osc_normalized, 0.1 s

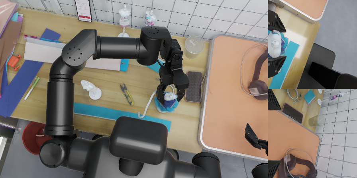R 265 -454 263, 75 31 -59, 36 -93 -3, 108. L 289 -108 216, -46 -19 -87, -38 92 0, 57. Camera 17 -6 1281, 26 5 -96, 20 -98 0

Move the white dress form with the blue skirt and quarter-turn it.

[0.000, 0.000, 0.000, 0.000, 0.000, 0.000, -1.00, 0.002, 0.000, 0.032, 0.000, 0.000, 0.000, 0.69]
